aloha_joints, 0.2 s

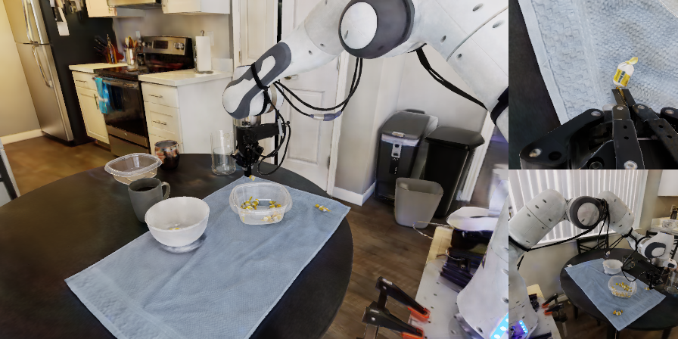R joints -14 50 -2 -80 3 128 -4, 704 -191 56, 0 3 -100, 22 98 3, 2. Camera 130 571 502, 53 -74 -41, -82 -58 -1
[-0.248, 0.870, -0.032, -1.389, 0.051, 2.241, -0.070, 0.03]

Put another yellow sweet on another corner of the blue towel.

[-0.218, 0.949, -0.072, -1.298, 0.061, 2.227, 0.080, 0.00]
